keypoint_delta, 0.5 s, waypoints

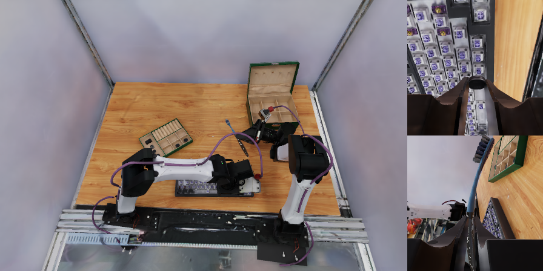R 130 820 486, -94 -3 33, 7 96 29, 9. L 68 895 276, 30 95 4, -7 7 -100, 19. Camera 954, -2 86 51, 100 3 0

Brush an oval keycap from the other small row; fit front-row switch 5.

R502501500501508505500491500 L499538498479505514476508477
